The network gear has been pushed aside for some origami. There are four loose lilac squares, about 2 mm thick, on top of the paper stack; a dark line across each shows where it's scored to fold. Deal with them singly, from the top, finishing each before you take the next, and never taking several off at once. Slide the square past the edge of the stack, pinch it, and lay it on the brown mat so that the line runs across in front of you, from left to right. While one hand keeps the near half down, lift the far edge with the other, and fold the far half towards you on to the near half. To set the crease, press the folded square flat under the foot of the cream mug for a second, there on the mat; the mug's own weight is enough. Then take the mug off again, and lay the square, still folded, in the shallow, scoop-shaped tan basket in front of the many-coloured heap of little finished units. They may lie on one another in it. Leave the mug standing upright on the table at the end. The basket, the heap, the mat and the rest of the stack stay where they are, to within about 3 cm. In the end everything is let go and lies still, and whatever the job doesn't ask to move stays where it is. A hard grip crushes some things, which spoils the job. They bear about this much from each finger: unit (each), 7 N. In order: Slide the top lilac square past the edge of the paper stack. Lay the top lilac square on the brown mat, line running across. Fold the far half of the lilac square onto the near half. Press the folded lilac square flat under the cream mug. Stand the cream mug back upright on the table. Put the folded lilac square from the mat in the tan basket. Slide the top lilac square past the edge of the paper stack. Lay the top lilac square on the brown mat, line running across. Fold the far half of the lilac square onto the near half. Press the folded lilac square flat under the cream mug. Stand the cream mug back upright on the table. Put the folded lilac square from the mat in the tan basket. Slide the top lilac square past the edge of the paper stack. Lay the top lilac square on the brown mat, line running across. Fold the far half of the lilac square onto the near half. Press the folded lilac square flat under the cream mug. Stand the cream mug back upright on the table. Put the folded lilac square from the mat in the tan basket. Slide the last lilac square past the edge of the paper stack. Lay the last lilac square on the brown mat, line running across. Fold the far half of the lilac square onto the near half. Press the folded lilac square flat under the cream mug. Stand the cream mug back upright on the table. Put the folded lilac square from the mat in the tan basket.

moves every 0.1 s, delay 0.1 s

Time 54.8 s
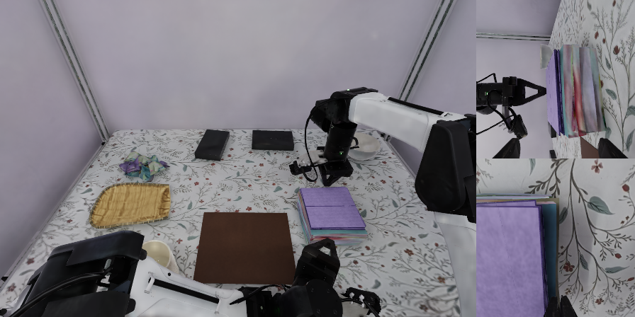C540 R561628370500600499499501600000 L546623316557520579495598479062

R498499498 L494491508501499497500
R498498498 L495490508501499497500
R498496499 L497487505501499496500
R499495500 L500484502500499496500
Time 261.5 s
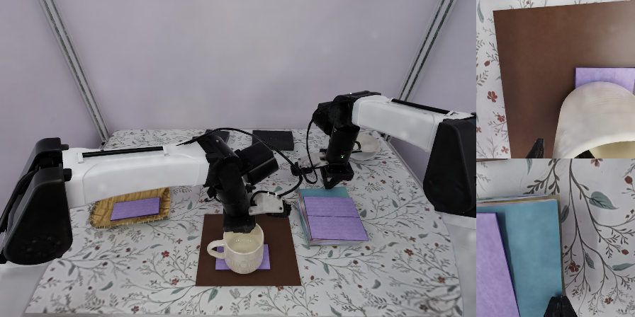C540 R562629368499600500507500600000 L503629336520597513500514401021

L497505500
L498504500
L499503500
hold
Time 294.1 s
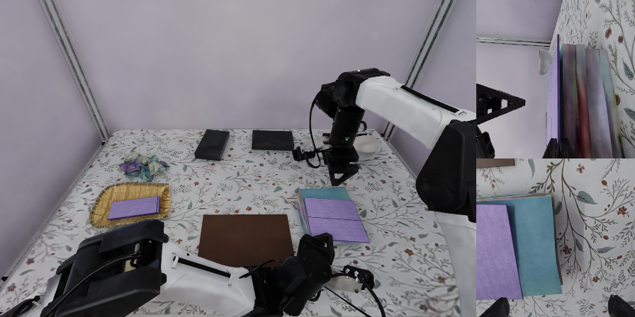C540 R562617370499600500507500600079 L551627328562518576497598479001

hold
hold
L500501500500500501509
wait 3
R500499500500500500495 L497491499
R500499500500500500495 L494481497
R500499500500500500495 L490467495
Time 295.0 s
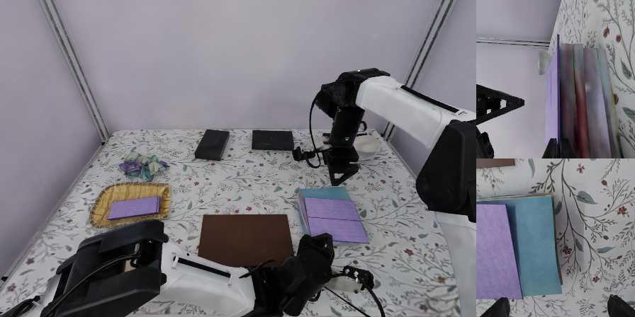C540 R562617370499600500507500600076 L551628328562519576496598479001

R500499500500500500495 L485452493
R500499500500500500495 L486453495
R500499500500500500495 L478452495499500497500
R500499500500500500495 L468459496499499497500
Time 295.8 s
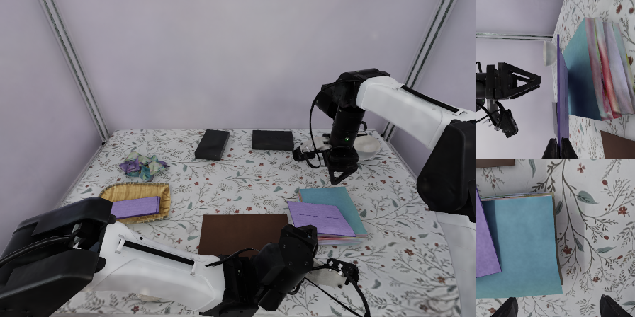C540 R562618368499600500507500600064 L538616325561523576491597477001

R478495492506507511495 L466478502497497493500
R474496495508508513495 L466477505498497492500
R468500493508509514495 L463478507498496491500
R465505486507510515495 L451482508497496493500
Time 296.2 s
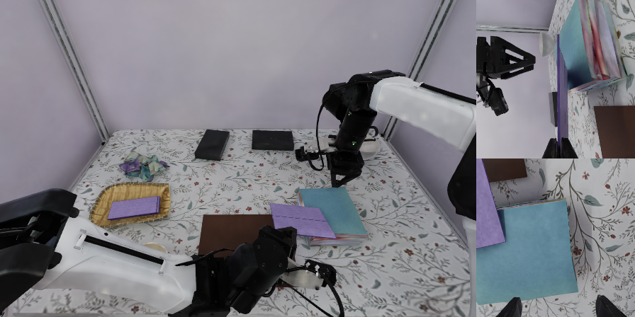C540 R561615364492600504514497599057 L527616324559526576490596475001

R468501492506507513495 L464479507498497492500
R467497495508508514495 L467483506496497491500
R467498495508509515495 L467491505494498491500
R466503487507510516495 L458503504492498493500
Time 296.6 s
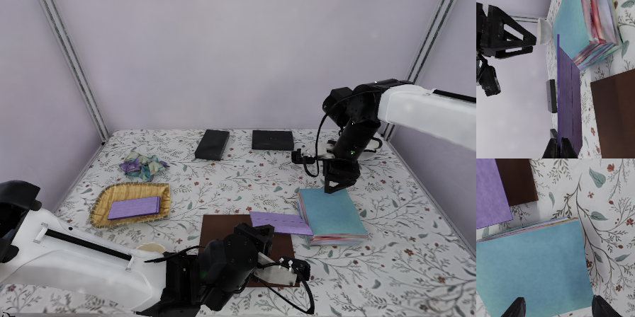C540 R555615358483598510522494597051 L515615325558528577491595472001

R462500485508510518495 L456508505490498493500
R460497487509511519495 L460509504490498492500
R461496490509511519495 L466509502490499491500
R458498488510513521495 L473512499487499492500
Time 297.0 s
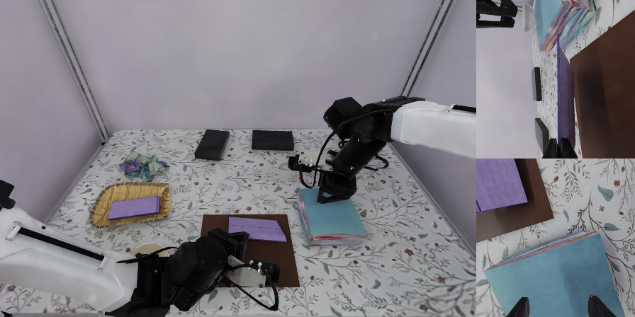C540 R549616351473595518532491595045 L502623325556536575490592463001

R455500486510514523495 L478514497483499492500
R452503482511515525495 L487513495479499492500
R450501484512516526495 L490516493475499495500
R450503487513517527495 L493519493472499497500
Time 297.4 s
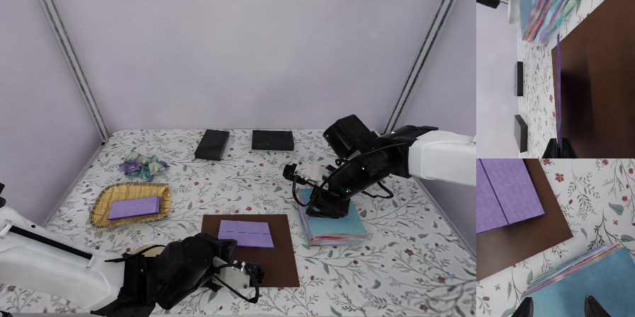C540 R541618341462588528544490589039 L496629324557545569494586449001

R452504489514518527495 L494519493471499499500
R454507492514519527495 L498512495471498498500
R456506495514520527495 L500507495471498498500
R465498504512516523495 L500502496478499498500
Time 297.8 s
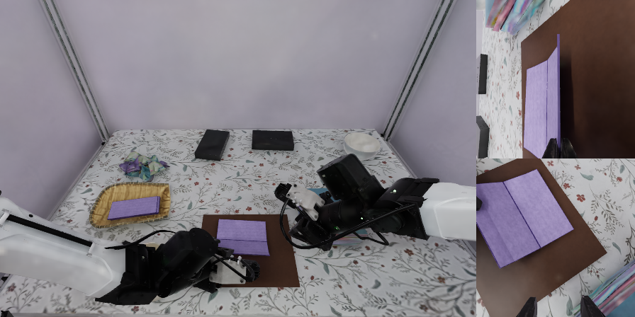C540 R530624331451578540556493583032 L494636323555561556495570429001

R469495509513516522495 L499502495480499498500
R472495512512515521495 L497503495481500499500
R473502508511513519495 L498502496482500499500
R476506504508510516495 L499500498485500499500
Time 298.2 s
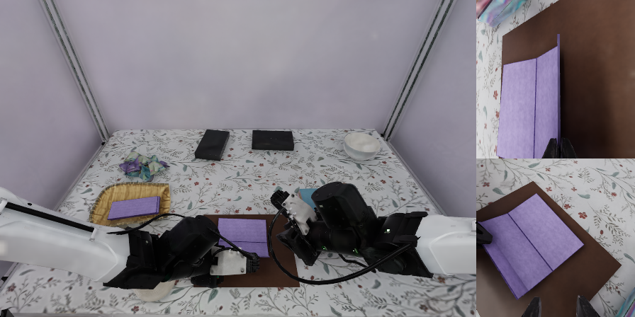C540 R523626330445565553566496575026 L494638323555570545497555417001

R481505507507509514495 L499499497490500499500
R484502508506508513495 L499499497494500499500
R484502507506507511495 L499499497496500499500
R485505505505506510495 L499497499
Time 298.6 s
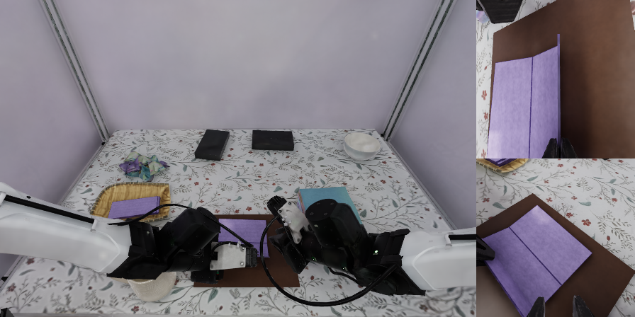C540 R519628330443557559572499570020 L494639322556574539497548412001

R487507503504505509495 L499497500
R488508502504505509495 L499497500
R489507502504505508495 L500496501
R490504501503504507495 L500496501
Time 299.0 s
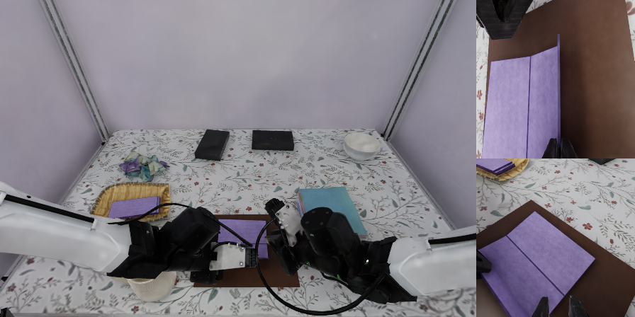C540 R517630331443553563574501567013 L494639322556574537497546411001

R492502501503503506495 L500495501
R494500501502502505495 L500495502
R495503500501501504495 L501495502
R496505498501501503495 L501496501
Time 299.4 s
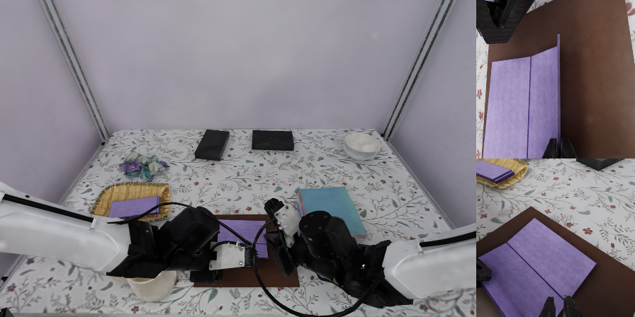C540 R515630331443550565576502565003 L494639322556574536497546411001

R496505498
R497505498
R497501500
R497496502
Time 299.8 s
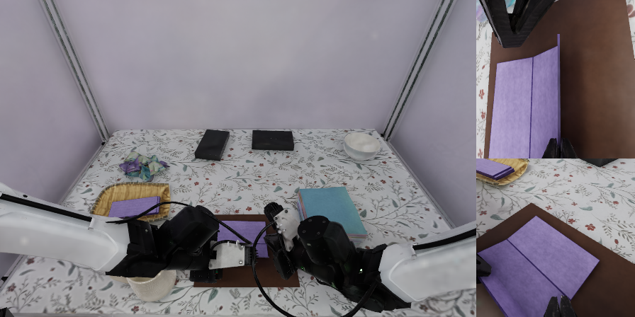C540 R515632331443550565576502565000 L494638322556574537498546411001

R498496501501500502509
hold
hold
hold
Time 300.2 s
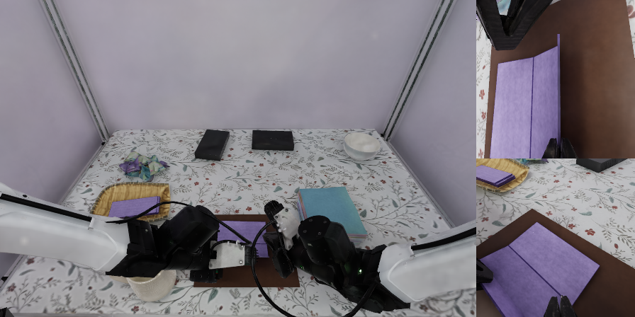C540 R514631331442547566576504564000 L494638322556574537498546411001

R500502499
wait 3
L500499501500500500514
L501499501500500500509
R499503497499499499500 L500500499498500500516
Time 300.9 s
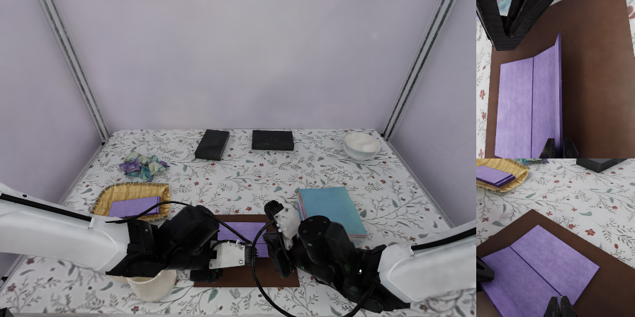C540 R514631331442547566576504564000 L494638322556574537498546411009

R498505495499498498500 L500501497496500500508
R495508491498497497500 L499503492490500501512
R493511489498496497500 L498504487485500501506
R493514487497495496500 L498501483479500501500
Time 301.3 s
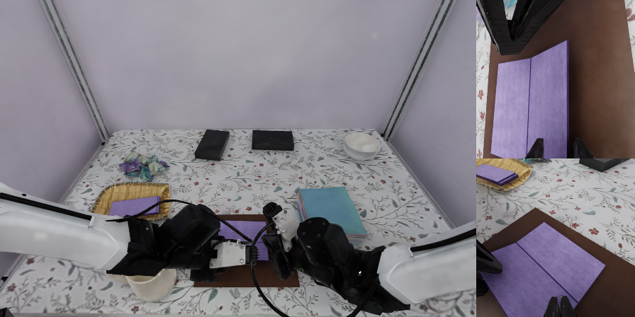C540 R513631330441548565575503566000 L495638321556575535498543410024

R493515487497495496500 L497499481474500501500
R496515490497497496500 L495490489473500501500
R499517493497498495500 L494482497473500500500
R502518496497499495500 L494483511472501499500
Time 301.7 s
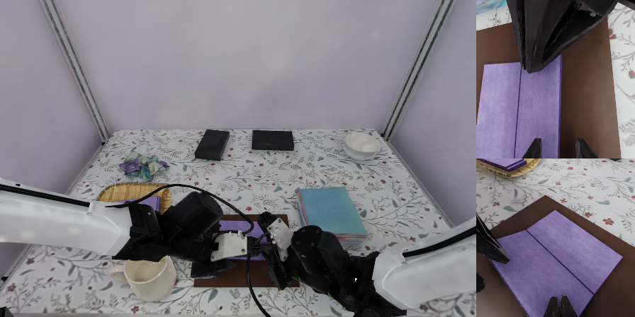C540 R512636326440551562573502569000 L495635320557580520500525403025

R504519498497500495500 L494487519470502499500
R504517498497500495500 L495498525468503499500
R503514498497500496500 L495512525466504501500
R502509499498500497500 L494524508471506504500
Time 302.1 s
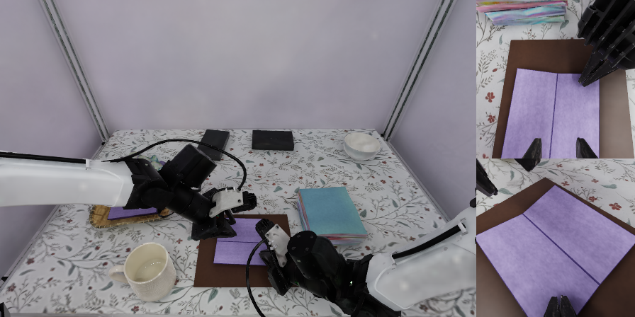C540 R512641325443556560573501569000 L496624333563577507506504400025

R501506499 L494523506471507503500
R501506499 L496517507472507501500
R501505500 L499512507476507499500
R501504500 L495517509476505500500
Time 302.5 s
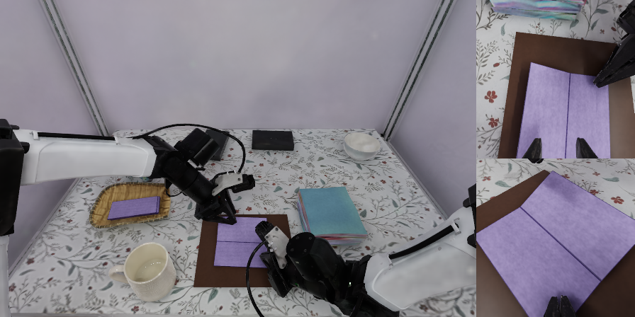C540 R513642325443557560573500569000 L496626342563577490505483402025

R501503500 L493521503476505501500
R501503500 L497521501477505500500
R501503500 L496521500478505500500
R501503500 L494521496480504500500
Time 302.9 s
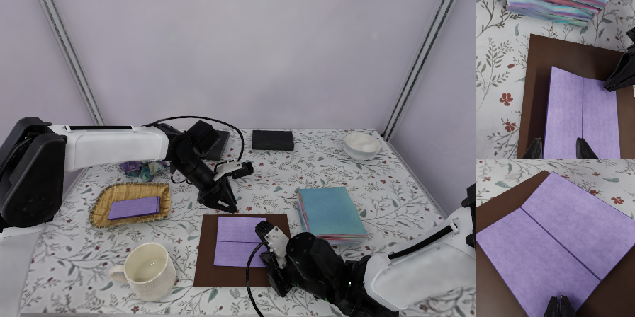C540 R513642325443557560573500569000 L496627349565573479504469405025

R501504500 L495519494483504500500
R501503500 L496519492484504499500
R501503500 L497519493485503499500
R502503499 L497519495486503499500
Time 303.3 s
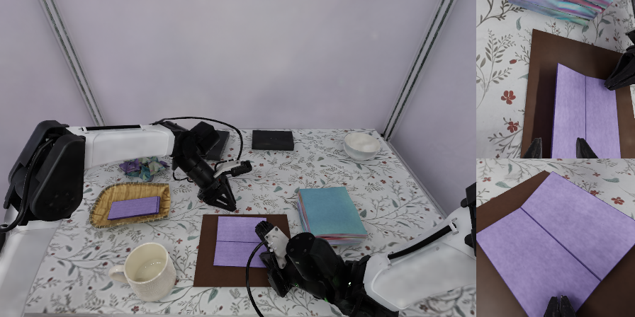C540 R513642325443557560573500569000 L496629352565571471502461408025

R502503499 L496519495486502499500
R502503499 L496518494487502499500
R501503499 L496516492489502500500
R501503499 L497514490490503500500
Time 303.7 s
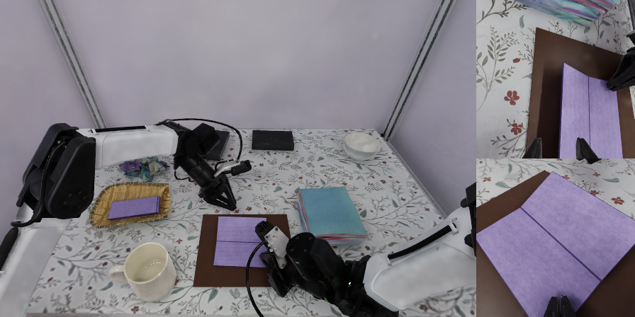C540 R513642325443557560573500569000 L496631353565569468502456410025

R501503499 L497513490491503499500
R501503499 L498513490492503499500
R501503499 L497514490491502500500
R501503499 L497514491492502500500
